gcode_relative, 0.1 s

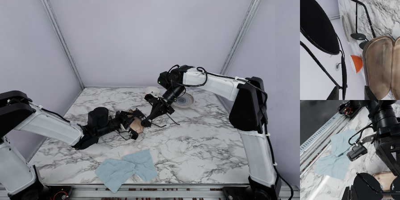R 250 -14 185, -49 65 -58, 83 55 -8, 2. L 312 84 113, 65 -72 -26, -3 31 -95, 35. Camera -94 0 571, 77 -1 -64, 0 -100 1

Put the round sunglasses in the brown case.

T1 G91 G1 X0.0 Y0.0 Z0.0 A0.0 B0.0 C0.0 S0.0
T2 G91 G1 X0.6 Y-0.2 Z0.8 A0.0 B0.0 C0.0 S35.6
